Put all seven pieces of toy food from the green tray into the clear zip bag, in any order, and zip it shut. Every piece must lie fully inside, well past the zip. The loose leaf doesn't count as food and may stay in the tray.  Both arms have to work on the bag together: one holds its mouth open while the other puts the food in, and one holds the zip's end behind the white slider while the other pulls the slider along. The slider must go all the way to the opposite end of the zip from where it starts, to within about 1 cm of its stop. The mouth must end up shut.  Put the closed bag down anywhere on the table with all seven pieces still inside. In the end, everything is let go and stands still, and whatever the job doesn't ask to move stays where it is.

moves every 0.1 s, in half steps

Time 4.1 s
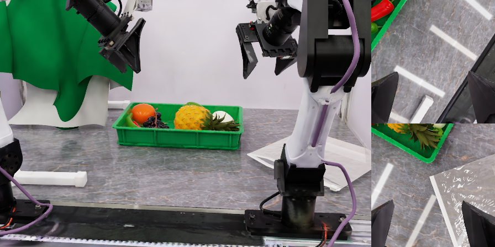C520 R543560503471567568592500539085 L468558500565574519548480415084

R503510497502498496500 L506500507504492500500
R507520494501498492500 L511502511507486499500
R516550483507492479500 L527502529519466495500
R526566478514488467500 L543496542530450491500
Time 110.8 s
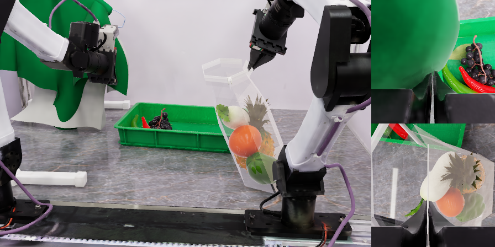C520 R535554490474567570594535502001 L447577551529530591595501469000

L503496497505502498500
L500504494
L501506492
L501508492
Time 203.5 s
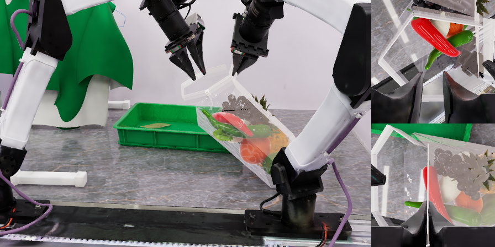C520 R527556488479569569596527502002 L507560496556583504580447472022

L498442447492516482500
L498454454493514486500
L502476464490510492500
L505502478490508498500
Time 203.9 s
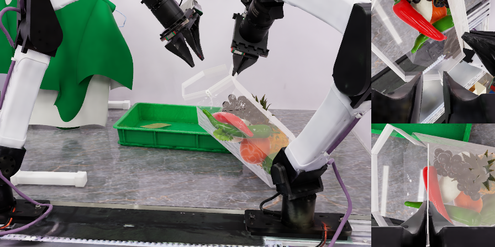C520 R527556488479569569596527503002 L506551490563578500574440468022

L508518492492504503500
L506518500494500504500
L506520507
L508518508
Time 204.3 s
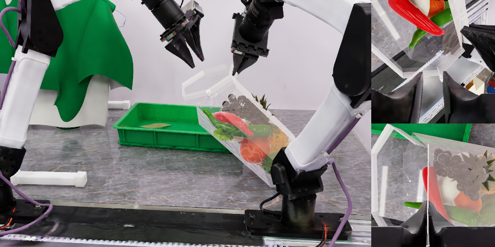C520 R527556488479569569596526503001 L506552489563578497573440468022

L508516508
L504508506
L500498504
L498492504
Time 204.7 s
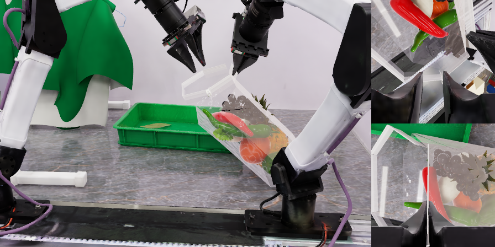C520 R527556488479569570596526503001 L507555489561579496574441469022

L499492502
L499492502
L499492502
L499492502
L499492502
L499492502
L499492502
L499494502
L499494502
L499496502
L500496500
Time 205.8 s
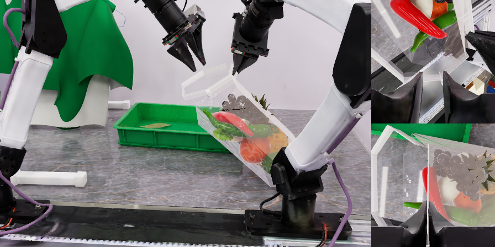C520 R527556488479569570596526503001 L507554489561579497574441469022

hold
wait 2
R511494500499502497499 L491498511504498502500
R523490501 L483498521507494503500
R544480503499500491499 L470498540514490508495
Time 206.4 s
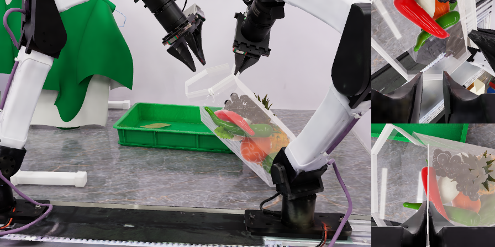C520 R529556489482569570597526500001 L507554490561579498575442469022

R559470503498498488499 L460498550518486510495
R564460503498494484499 L452506564522482514490
R561458504498490484499 L450518572528480516493
R556462506497492481499 L466550566533478520493
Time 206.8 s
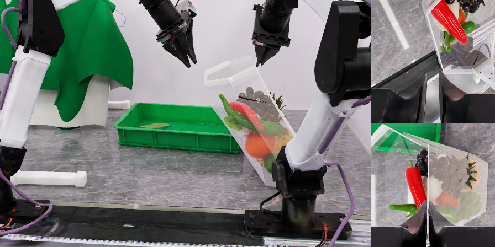C520 R541551491491569572598519495001 L503554497558581509580447471012

R555464508497494481499 L483582558534476523500
R551464513497498481499 L504604554536474524500
R556462517497504481499 L521608554536474522500
R558470526497516481499 L536604550536474517500
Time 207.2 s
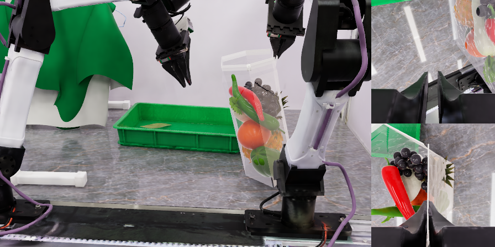C520 R550547493499571570599510491001 L500567503545586525588462473009

R563476535497526481499 L538600550537472515500
R567484541496536483499 L539604553535470515491
R568486545495544485499 L544614551532470516491
R568484550496550488499 L552624548528472516500
